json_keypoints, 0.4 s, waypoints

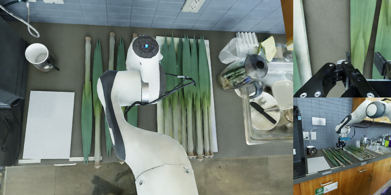R 691 44 181, 0 0 -100, 18 98 0, 44. Camera 489 141 998, 15 -16 -97, -16 -98 14
{"arm": {"points": [691.2, 43.0, 300.7, 685.6, 11.9, 180.6, 696.9, 75.2, 180.8]}}

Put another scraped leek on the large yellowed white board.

{"arm": {"points": [688.8, 40.9, 268.7, 683.3, 9.7, 148.6, 695.4, 72.9, 148.8]}}
